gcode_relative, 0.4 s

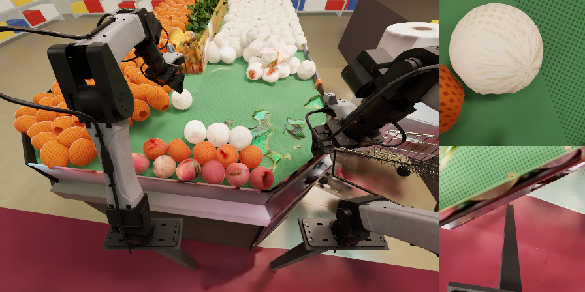R 169 -242 135, 19 4 -98, 19 -98 -1, 94. L 476 241 140, 31 -12 -94, -50 -86 -6, 90. Camera -121 36 511, 63 4 -78, 1 -100 -4

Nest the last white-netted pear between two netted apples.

T1 G91 G1 X0.0 Y0.0 Z0.0 A0.0 B0.0 C0.0 S94.0
T2 G91 G1 X22.6 Y-10.5 Z-13.6 A1.3 B0.4 C0.6 S90.1
